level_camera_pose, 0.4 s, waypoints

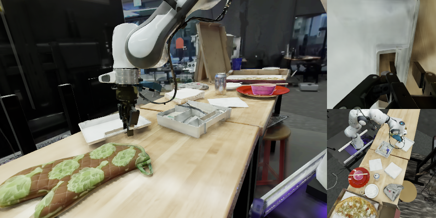R -147 255 551, -11 99 -10, 56 -2 -83, 32. Camera 276, -3 32 95, 100 9 0
R463564388489599490556498417032

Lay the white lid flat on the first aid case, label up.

R463549389475595520552531420072
